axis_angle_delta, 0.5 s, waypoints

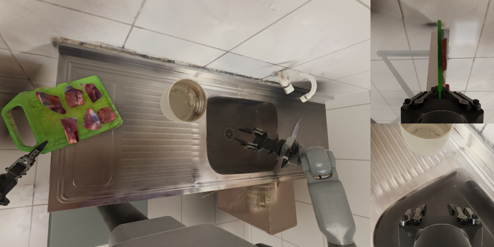R 342 -422 241, 32 31 -90, 84 -52 12, 48. L 301 278 135, 79 -61 0, 1 0 100, 7. Camera 286 223 903, 12 -49 -86, 0 -87 50

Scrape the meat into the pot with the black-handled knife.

right position: -3.5 -16.0 -1.6; rotation: 0.11 -0.10 -0.99 27.1; gripper: 5.1
left position: 0.0 0.0 0.0; gripper: 0.0
